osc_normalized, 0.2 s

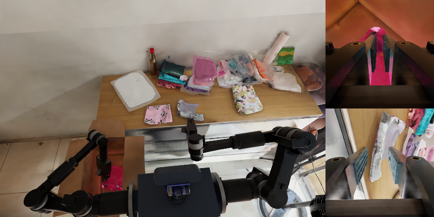R 417 -142 372, 79 -10 -60, 59 -8 80, 31. L 176 434 118, -39 21 -90, 68 72 -13, 9. Camera -86 49 1345, 54 -3 -84, -9 -100 -2

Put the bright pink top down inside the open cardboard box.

[0.000, 0.000, 0.000, 0.000, 0.000, 0.000, 0.20, -0.005, 0.002, -0.011, 0.012, 0.004, -0.001, 1.00]
